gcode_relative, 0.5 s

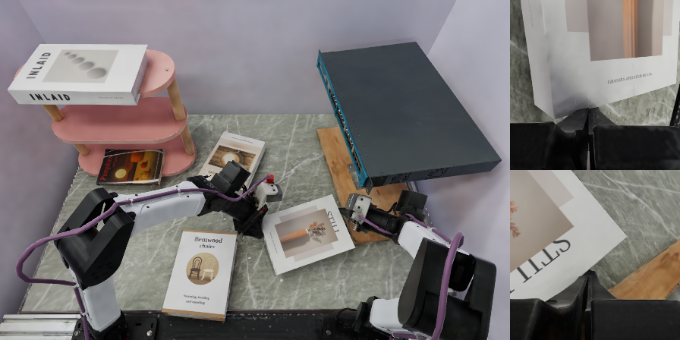R 299 -280 79, 54 77 -35, 82 -39 42, 0. L 239 -52 64, -12 -72 -68, -89 -22 39, 0. Camera -89 -44 844, 57 1 -82, 0 -100 -1

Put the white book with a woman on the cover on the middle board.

T1 G91 G1 X15.1 Y4.7 Z25.9 A-2.2 B-14.7 C3.4 S0.0
T2 G91 G1 X17.1 Y5.6 Z30.3 A1.7 B-14.0 C-3.2 S0.0
